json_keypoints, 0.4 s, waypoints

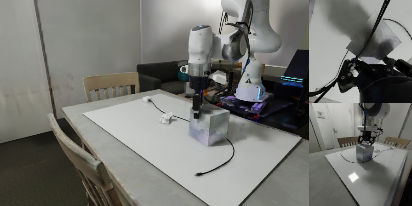R 576 110 104, -3 2 -100, 81 59 -1, 87. Camera 1177 637 421, -55 -77 -32, -81 58 0
{"arm": {"points": [579.4, 107.8, 223.7, 532.7, 78.9, 104.3, 619.2, 142.0, 103.2]}}

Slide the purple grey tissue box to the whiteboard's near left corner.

{"arm": {"points": [488.9, 174.7, 229.0, 447.5, 140.2, 109.1, 529.8, 209.4, 109.0]}}
